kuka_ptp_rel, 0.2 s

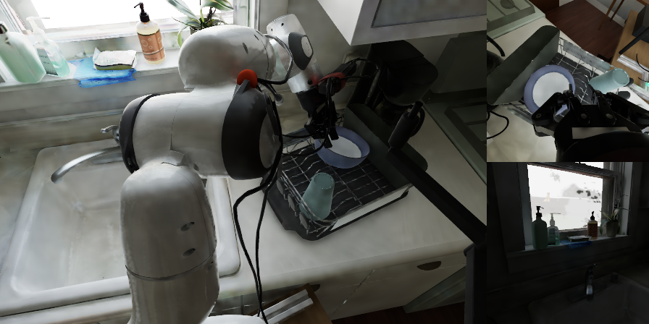R joints -18 31 -29 -91 -22 102 -70, 360 -508 194, -58 -24 -78, -51 85 12, 40. Camera -81 -51 835, 57 -25 -78, -40 -92 0

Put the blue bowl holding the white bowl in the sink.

PTP_REL {A1 -0.33, A2 -0.12, A3 0.24, A4 -0.06, A5 0.05, A6 0.70, A7 -0.93}
GRIP(36.0)
